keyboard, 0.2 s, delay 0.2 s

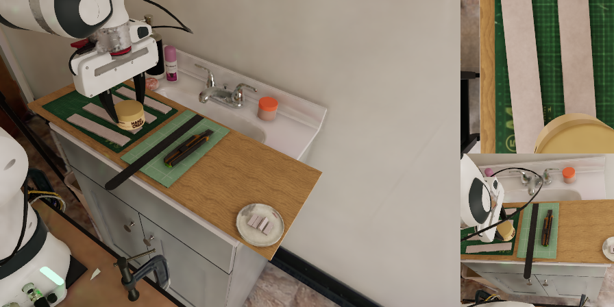R -217 439 587, 0 100 -1, 56 0 83, 69. Camera 533, 5 70 72, 100 -7 0

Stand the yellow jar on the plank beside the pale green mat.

> d48 s27 x13
